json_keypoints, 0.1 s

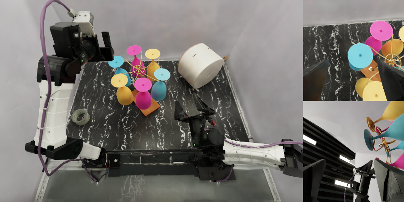R 199 -129 309, 99 7 14, 6 65 -76, 88. L 359 225 451, 92 -13 -36, -12 -99 6, 88. Camera -125 10 852, 51 2 -86, 0 -100 -3
{"right": {"points": [80.7, -138.1, 292.0, 195.8, -164.8, 350.0, 202.5, -94.2, 268.2]}, "left": {"points": [247.9, 240.3, 494.9, 352.2, 171.1, 454.4, 365.0, 278.1, 448.3]}}

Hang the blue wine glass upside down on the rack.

{"left": {"points": [247.4, 240.7, 494.3, 352.1, 171.8, 454.0, 364.6, 279.1, 448.1]}}
